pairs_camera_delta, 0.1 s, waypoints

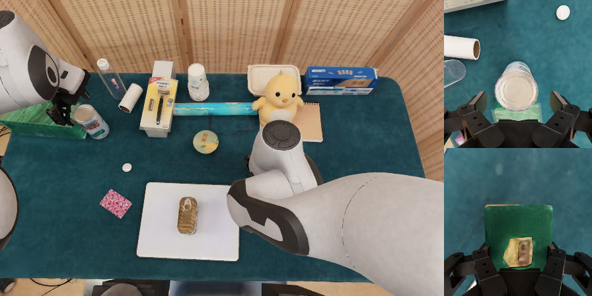R 108 104 793, 0 39 92, 54 77 -33, 59. L -423 -113 803, -1 38 93, -24 90 -37, 85. Camera 856, 1 -37 -93

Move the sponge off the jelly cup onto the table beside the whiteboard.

R: position x=+52 y=+48 z=-20 rotation rx=+1.2 ry=+5.4 rz=+15.2 grip=-40 | L: position x=+0 y=+0 z=-1 rotation rx=+0.4 ry=-0.3 rz=-0.2
